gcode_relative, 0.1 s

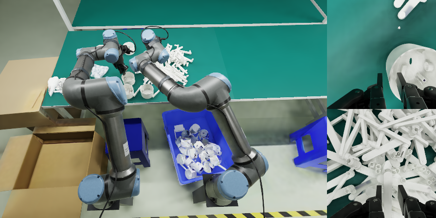R 843 18 111, 31 -14 -94, -15 -98 10, 24. L 773 268 75, -4 -5 -100, -57 -82 7, 22. Camera -91 -3 1043, 50 -1 -87, -3 -100 0

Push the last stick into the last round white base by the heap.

T1 G91 G1 X2.7 Y-1.2 Z-9.0 A-0.1 B0.2 C-0.1 S24.5
T2 G91 G1 X-0.5 Y-0.2 Z-6.0 A0.0 B0.0 C0.0 S21.9
